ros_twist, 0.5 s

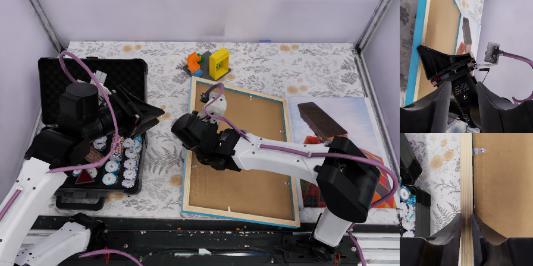R 285 43 138, 81 19 -56, -3 -93 -36, 15. L 246 124 286, 69 -58 -43, 15 -47 87, 33. Camera -186 -5 929, 51 3 -86, 2 -100 -2

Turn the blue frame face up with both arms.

right_twist: {linear: {x: 0.005, y: -0.066, z: 0.099}, angular: {x: 0.40, y: -0.08, z: -0.06}}
right_gripper: {position: 0.000}
left_twist: {linear: {x: 0.012, y: -0.071, z: 0.024}, angular: {x: -0.44, y: -0.12, z: 0.06}}
left_gripper: {position: 0.034}
